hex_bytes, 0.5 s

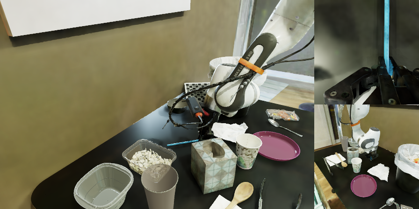R 164 564 729, -27 96 -2, -5 1 100, 7. Camera 595, -2 46 89, 100 5 0

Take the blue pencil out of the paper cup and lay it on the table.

7F78008097FC806803FFF
